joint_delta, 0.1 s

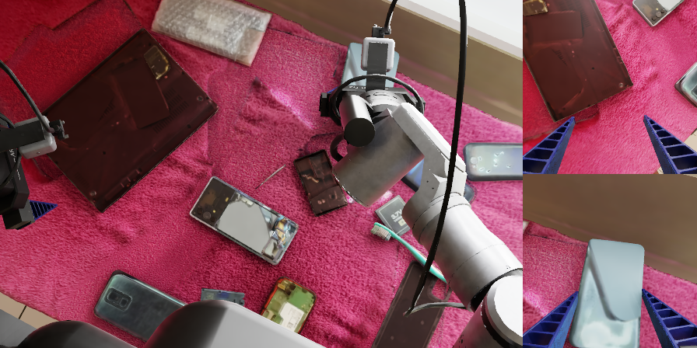R joints -72 -19 77 -56 -42 41 -41, 552 13 48, 58 24 -78, 39 -92 0, 82. L joints -48 114 -97 -125 104 8 130, 215 368 111, 30 -30 -90, -70 -71 0, 89. Camera 136 -9 1121, 21 10 -97, 44 -90 0

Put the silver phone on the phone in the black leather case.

R504482504457510508505483 L500500500500500500500501
